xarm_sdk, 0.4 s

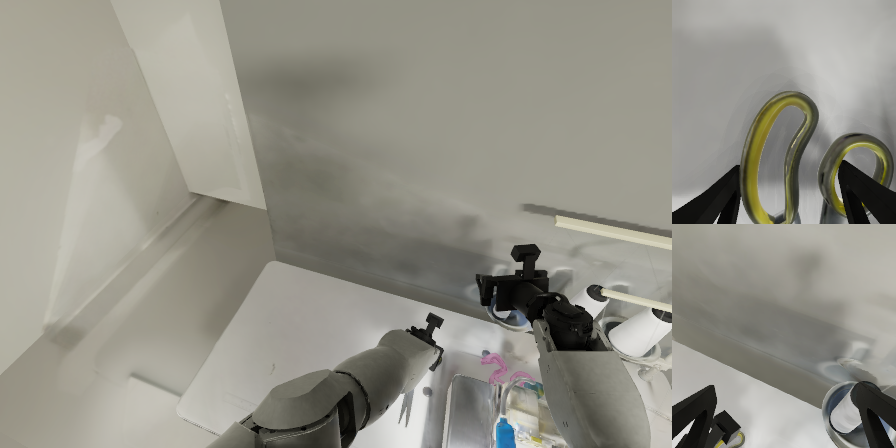R 600 -295 352, 87 7 -50, 8 -100 0, 89. L 579 -168 15, 33 -23 -91, -57 -82 0, 61. Base. Camera 155 60 975, 71 2 -71, 0 -100 -2
right.set_servo_cartesian([600.5, -294.6, 352.3, 179.8, -60.3, 4.8])
right.set_gripper_position(843)
left.set_servo_cartesian([578.6, -168.3, 14.9, -179.9, -23.9, -34.6])
left.set_gripper_position(578)
base.move(0.0, 0.0, 0.0)

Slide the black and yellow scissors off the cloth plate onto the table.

right.set_servo_cartesian([600.6, -294.7, 352.2, 179.8, -60.4, 4.8])
right.set_gripper_position(842)
left.set_servo_cartesian([569.3, -165.6, 16.5, -180.1, -24.0, -37.6])
left.set_gripper_position(534)
base.move(0.0, 0.2, 0.0)
